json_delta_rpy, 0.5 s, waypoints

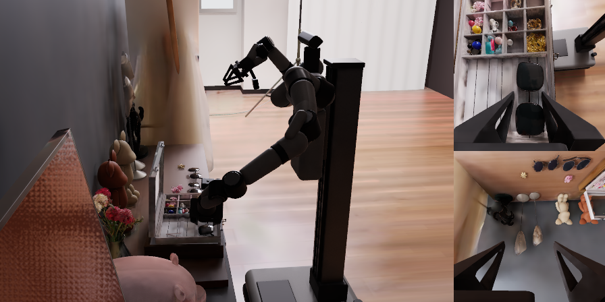R 280 -253 399, 78 0 -62, 2 100 2, 89. L 411 385 77, 2 -54 -84, -99 7 -7, 49. Camera 482 1800 838, -9 -93 -34, -100 10 0

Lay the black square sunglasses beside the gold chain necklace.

{"left": {"position": {"x": -1.8, "y": -0.6, "z": -5.1}, "rotation": {"roll": 0.5, "pitch": 0.3, "yaw": 0.4}}}
